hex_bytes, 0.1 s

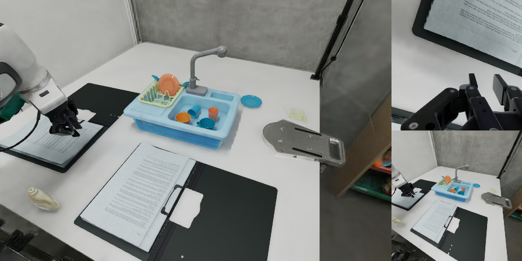R -390 453 484, 4 98 20, -7 -20 98, 28. Camera 559, 0 69 73, 100 0 0

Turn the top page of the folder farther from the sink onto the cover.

88D7E880B7F97F7841AD8
